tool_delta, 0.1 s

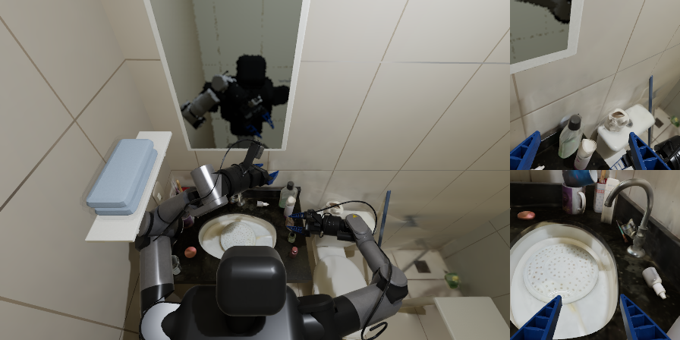R 182 967 507, -91 33 26, 24 -11 96, 47. L 59 624 539, 63 40 66, 76 -17 -62, 69. Camera 1114, 1 76 65, 100 -1 0

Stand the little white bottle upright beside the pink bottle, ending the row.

R519512530501483494501 L500500500500500500501
